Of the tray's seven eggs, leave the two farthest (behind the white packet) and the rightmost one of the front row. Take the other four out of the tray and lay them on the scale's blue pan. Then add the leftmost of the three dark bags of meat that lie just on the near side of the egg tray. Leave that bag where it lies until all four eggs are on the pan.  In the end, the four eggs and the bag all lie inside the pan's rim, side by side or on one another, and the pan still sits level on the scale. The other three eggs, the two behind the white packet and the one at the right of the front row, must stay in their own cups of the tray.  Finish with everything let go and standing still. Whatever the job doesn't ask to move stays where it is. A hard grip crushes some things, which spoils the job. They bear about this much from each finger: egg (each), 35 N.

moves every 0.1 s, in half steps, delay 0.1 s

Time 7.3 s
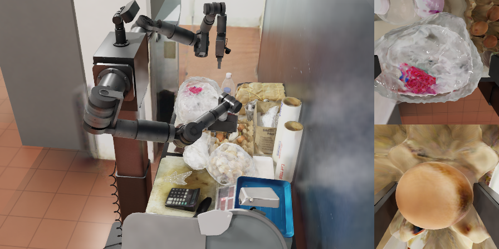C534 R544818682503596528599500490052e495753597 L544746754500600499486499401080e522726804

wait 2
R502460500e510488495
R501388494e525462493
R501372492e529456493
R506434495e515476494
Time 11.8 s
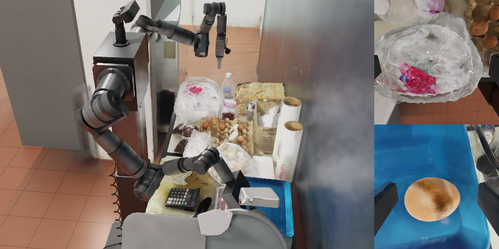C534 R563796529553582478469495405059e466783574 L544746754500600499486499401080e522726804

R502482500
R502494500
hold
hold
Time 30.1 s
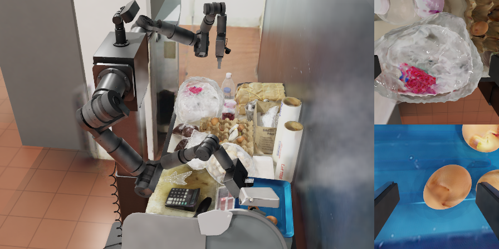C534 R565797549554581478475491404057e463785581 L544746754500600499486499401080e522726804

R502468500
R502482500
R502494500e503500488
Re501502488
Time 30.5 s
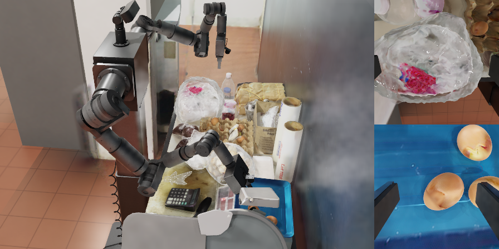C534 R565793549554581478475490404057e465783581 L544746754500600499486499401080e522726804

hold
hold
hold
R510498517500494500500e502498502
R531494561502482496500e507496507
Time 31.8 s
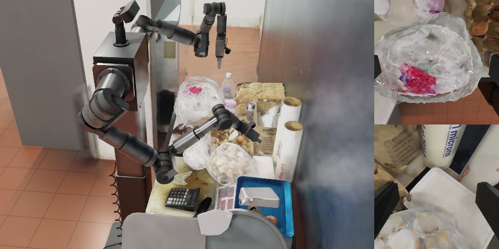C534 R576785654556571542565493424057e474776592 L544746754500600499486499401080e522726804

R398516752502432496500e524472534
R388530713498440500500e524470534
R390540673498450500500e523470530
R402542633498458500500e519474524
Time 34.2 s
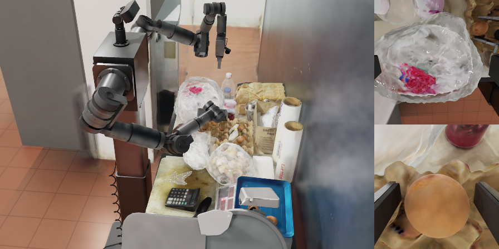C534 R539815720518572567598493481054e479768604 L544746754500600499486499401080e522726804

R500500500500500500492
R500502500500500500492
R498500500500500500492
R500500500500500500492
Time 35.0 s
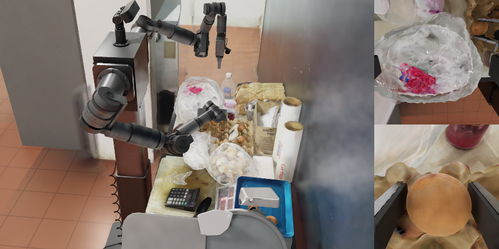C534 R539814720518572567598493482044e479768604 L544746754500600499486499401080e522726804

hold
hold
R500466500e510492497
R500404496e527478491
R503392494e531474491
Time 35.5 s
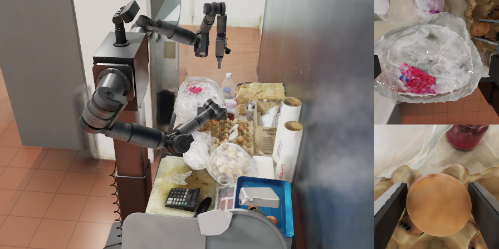C534 R538806720517572567598494482044e480767604 L544746754500600499486499401080e522726804

R506442497e517486494
R504486498
hold
hold
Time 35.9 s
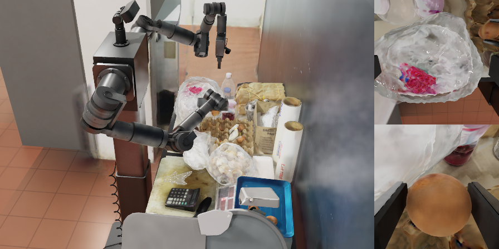C534 R539798720518572567598493482044e483764603 L544746754500600499486499401080e522726804

hold
R506496497500502500500e500500500
R521488486502508502500e498504496
R543476469506516501500e495510490
R567466447508524501500e492514485
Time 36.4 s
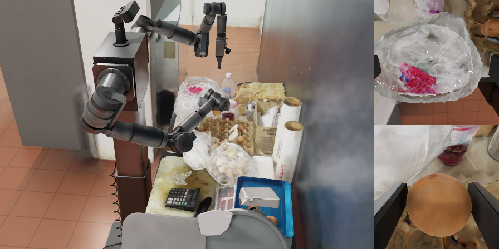C534 R544795716522571567597493475044e483765602 L544746754500600499486499401080e522726804

R586460422509532505500e490516483
R603460392511540505500e488518479
R618462361511548505500e485522473
R624474324511556509500e485522471
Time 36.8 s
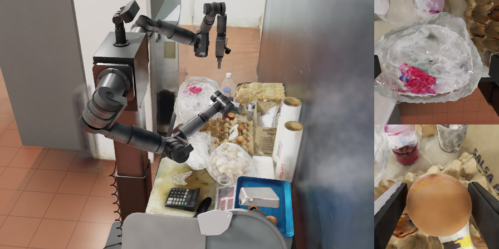C534 R566787694539567562585499448044e481769598 L544746754500600499486499401080e522726804

R624486288511562511500e484524467
R612502255509568511500e484524465
R592518229507572513500e482524464
R564534212506572515500e484522462
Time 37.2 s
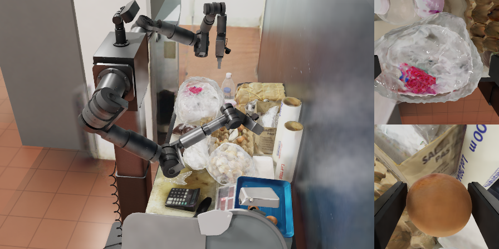C534 R590786643560568541549509413044e477773591 L544746754500600499486499401080e522726804

R531544205504570518500e484520462
R501550212504568518500e484520462
R475552233504564516500e482518464
R455552266501556514500e482516468
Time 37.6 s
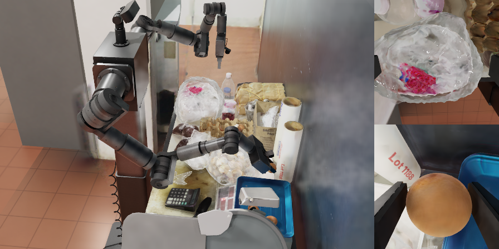C534 R592796582564576510498514401044e474777584 L544746754500600499486499401080e522726804

R448544313501546512500e485514473
R453532364501534510500e490508481
R472518423501520506500e495504488
R489506471500508502500e499502494
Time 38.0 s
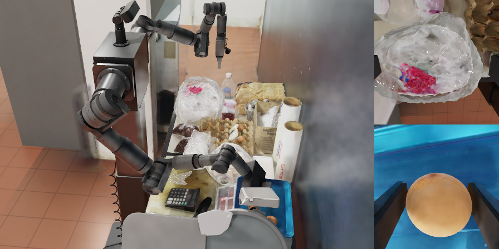C534 R583803551559580494471514405044e472779580 L544746754500600499486499401080e522726804

R497502494
hold
hold
hold
R500496500500500500537
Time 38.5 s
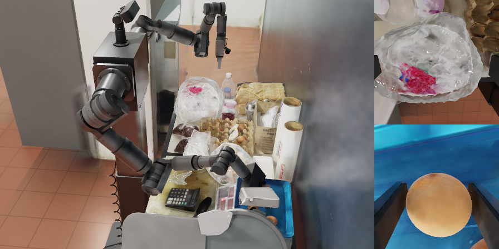C534 R583803551559581493471514405044e472779579 L544746754500600499486499401080e522726804

R500494500500500500537
R500484500500500500518
R500474500
R502470498
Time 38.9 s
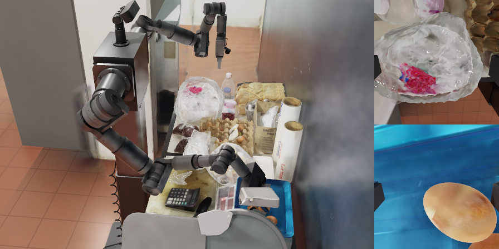C534 R582801551558581494471514405080e473779579 L544746754500600499486499401080e522726804

R502470500
R502470500e511494487
R502470500e512494483
R502470496
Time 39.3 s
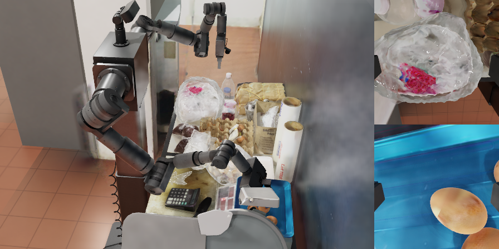C534 R582795551558581493470514405080e475777578 L544746754500600499486499401080e522726804

R502482498
R502494498
hold
hold
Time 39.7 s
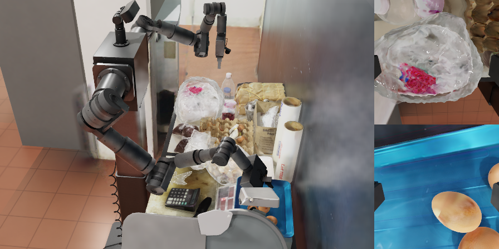C534 R583793550559581493471514405080e476777577 L544746754500600499486499401080e522726804

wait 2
R503498512498496500500e500500502
R511490543496484498500e501500506
R517478585491468495500e499500512
R519472625487454491500e498502516
R516468663483442490500e496502521
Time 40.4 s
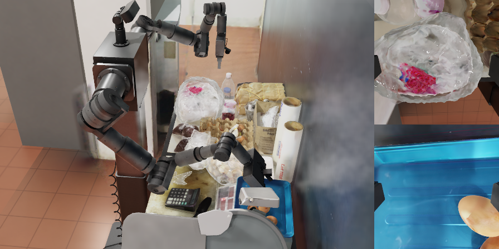C534 R586789567562579502493508401080e476777579 L544746754500600499486499401080e522726804

R505464695478432486500e497502525
R488466723476422484500e495502527
R461472739474414483500e497500526
R432476751472408481500e495502527
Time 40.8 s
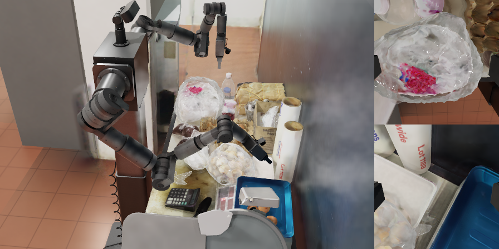C534 R583782614563573526550488414080e475777584 L544746754500600499486499401080e522726804

R402488752472406479500e495500529
R373498743473404477500e493502527
R349512723473404477500e495502525
R330522699476406478500e496500523
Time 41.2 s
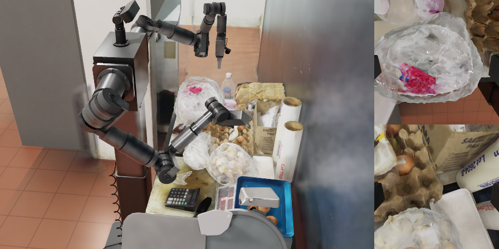C534 R556781666545572552589463474080e474778589 L544746754500600499486499401080e522726804

R319532670478410480500e496500523
R314540641480414480500e496500519
R320542608484420484500e496500517
R335542578487430487500e498500514
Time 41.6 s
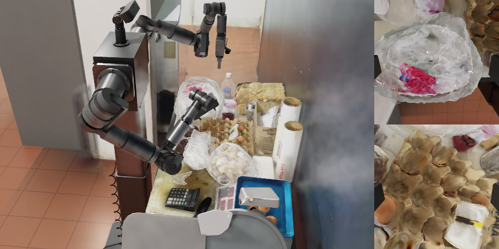C534 R517789697517576563578451539080e473778593 L544746754500600499486499401080e522726804

R357538556489440489500e499498510
R383534537491452491500e499500508
R416526521495466492500e498500504
R451516511498480496500e498500502
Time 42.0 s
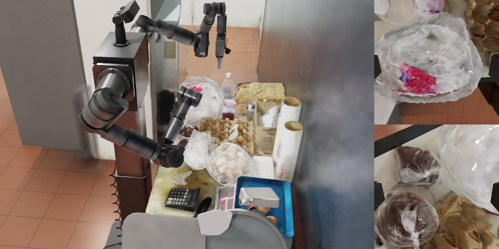C534 R491796706499580561554449567080e472777595 L544746754500600499486499401080e522726804

R484506504498494500500e500500502
hold
hold
hold
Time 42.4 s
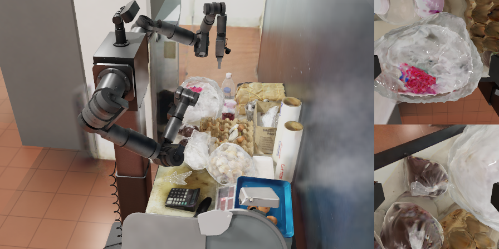C534 R489797707498580560552450569080e472778595 L544746754500600499486499401080e522726804

hold
R500504500500498496500e498502498
R498512500499492488500e492504503
R494522503496484480500e485508508
R490530505491478475500e479510512
R487534505490472467500e474512517
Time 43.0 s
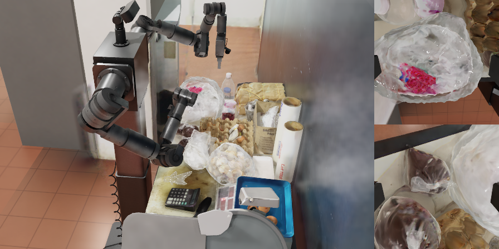C534 R489801707503582557536446576080e470779596 L544746754500600499486499401080e522726804

R487536507490466461500e469514515
R485536508486462461500e466514518
R485532508486462459500e464512522
R485526510486462459500e464514518
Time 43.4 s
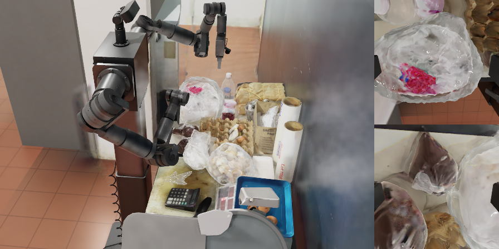C534 R487809708515585551495449586080e463781600 L544746754500600499486499401080e522726804

R485522508484462460500e466510520
R485516510484464464500e468510518
R487510507487468469500e469508515
R489506507489474475500e475506513
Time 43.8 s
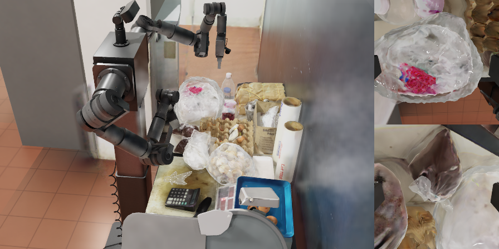C534 R485812709526585546458467585080e457783603 L544746754500600499486499401080e522726804

R490504505492482481500e481504510
R492502505495490488500e489502507
R496500502e494500505
hold
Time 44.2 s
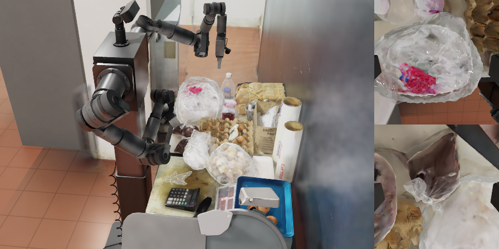C534 R484813710530584545448475582080e454784605 L544746754500600499486499401080e522726804

hold
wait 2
R507508507502502498500e498500500
R522528522505504491500e494504497
R538548534509506487500e489508495
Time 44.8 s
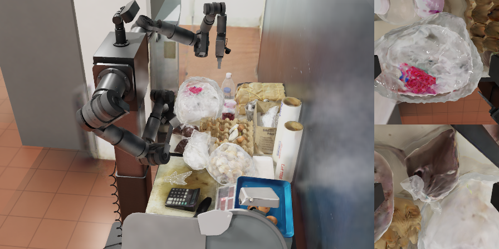C534 R486814713534582547448475582080e453785605 L544746754500600499486499401080e522726804

R542560536508506485500e487508493
R533556531506502485500e487508493
R518540518505500489500e491506495
R504518504e496504496
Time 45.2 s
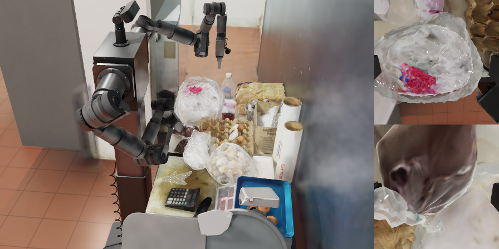C534 R494824720543574551447475581080e451786604 L544746754500600499486499401080e522726804

R500506498
hold
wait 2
R496502502498496500500e502500500
R485502510496482498500e504498500
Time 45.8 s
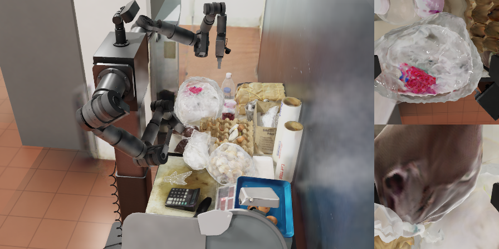C534 R494825720543574551446476580080e451786603 L544746754500600499486499401080e522726804

R474500519493470495500e506498499
R472500521493466493500e508496499
R474498519495468492500e508496499
R483498512497478494500e506498499
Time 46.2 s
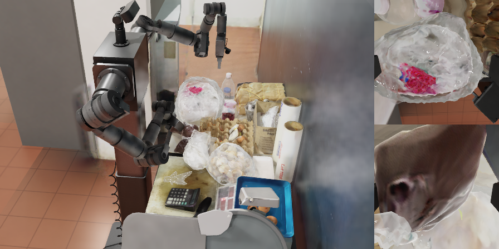C534 R487825724533575557427482566080e452786603 L544746754500600499486499401080e522726804

R494498505498492498500e504498500
hold
hold
hold
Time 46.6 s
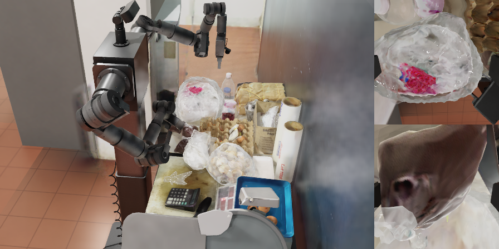C534 R486825725532576557425483564080e452786603 L544746754500600499486499401080e522726804

hold
R500510502e492504499
R499528506504502500500e476510499
R495534507e474512497
R494520501e486506500
R498504498
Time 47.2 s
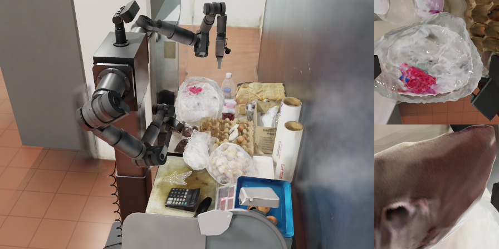C534 R486830726532575558425482564080e449787603 L544746754500600499486499401080e522726804

hold
hold
hold
R500500500500500500460
R500500500500500500460
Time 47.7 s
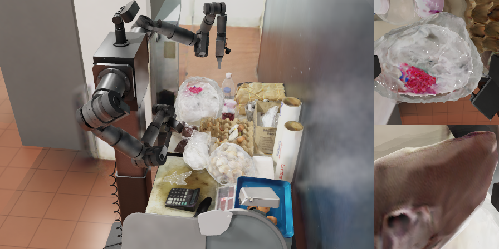C534 R486830726532575558425483564066e449787603 L544746754500600499486499401080e522726804

R500500500500500500460
R500500500500500500460
R500500500500500500460
hold
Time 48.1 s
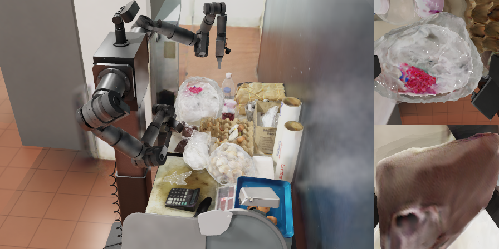C534 R486830726532575558425483564065e449787603 L544746754500600499486499401080e522726804

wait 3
R498484500e504498502
R492444497500496502490e516494502
R483398492502490502490e528488503
R476368486504486500490e535484504
R471368477502484498490e537482506
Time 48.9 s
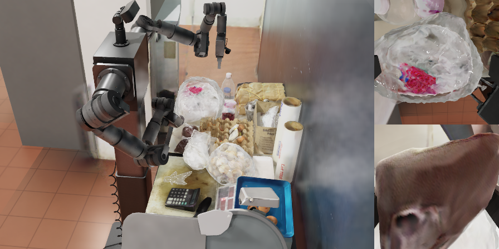C534 R482813723527576560422481559065e453785604 L544746754500600499486499401080e522726804

R473390473502486496490e533482505
R482430480502490496490e521488504
R495472492e508494503
R502494500
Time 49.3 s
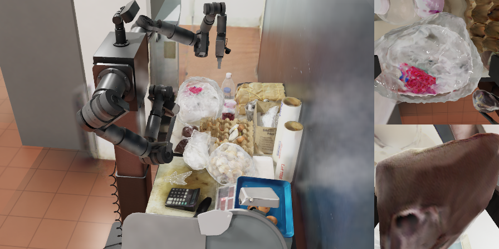C534 R478797718524575562417483553065e458783604 L544746754500600499486499401080e522726804

hold
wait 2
R512496499500504500490e500500502
R549488491502514498490e500500500
R598476475506526497490e502500496
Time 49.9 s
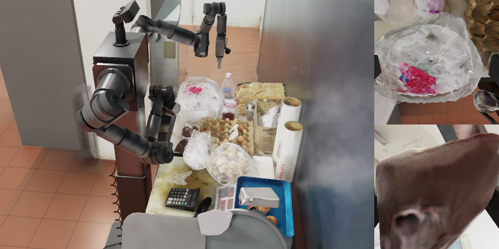C534 R482795718527574561419483556065e458782604 L544746754500600499486499401080e522726804

R640468453508536495490e505500491
R675464427508548495490e505500489
R700460394510556495490e507500489
R712462357507562493490e508500485
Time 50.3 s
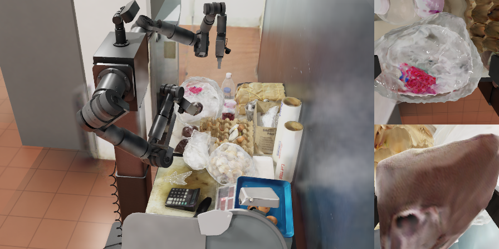C534 R519787703550569552442482579065e459782603 L544746754500600499486499401080e522726804

R712472318506570495490e510498485
R698478284506572497490e512498483
R675490254504572498490e512498479
R646500233500574500490e512498479
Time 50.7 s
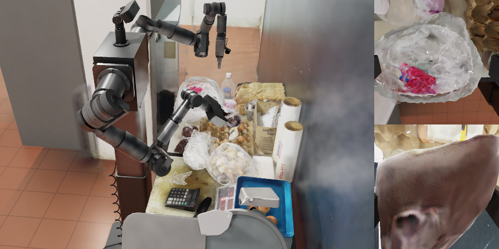C534 R562782657573565520490481598065e462782599 L544746754500600499486499401080e522726804

R609512227498570504490e514498480
R574516235498564504490e512498479
R540522252498560504490e510500477
R515524283498552504490e508500479
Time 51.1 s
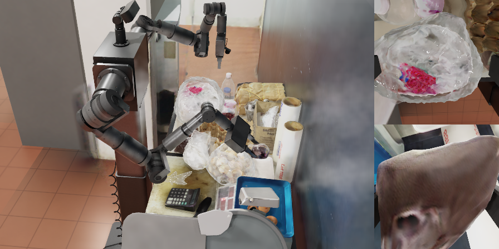C534 R580785601572567482539483591065e464782595 L544746754500600499486499401080e522726804

R499522325499542506490e508498483
R492518372498530504490e507498487
R494510426498516502490e501500492
R495504474500506502490e502500498
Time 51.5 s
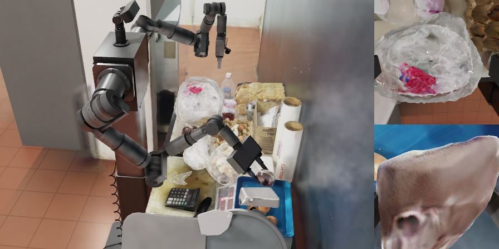C534 R579789572563569465559486579065e465781592 L544746754500600499486499401080e522726804

R500500496
hold
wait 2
R500532500504500504490e492506497
R500594500513500509490e481512492
